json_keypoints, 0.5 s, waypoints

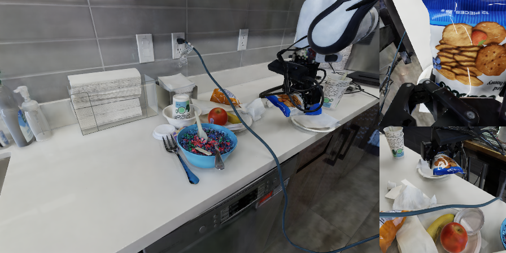R 512 -8 83, -3 -12 -99, 96 -28 0, 81. Camera 194 667 367, 73 -46 -50, -54 -84 0
{"arm": {"points": [515.9, 6.7, 202.2, 463.5, 6.3, 82.9, 560.9, -21.8, 83.3]}}

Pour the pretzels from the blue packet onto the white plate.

{"arm": {"points": [513.6, 6.9, 205.4, 470.5, 4.3, 86.2, 549.0, -18.5, 86.3]}}
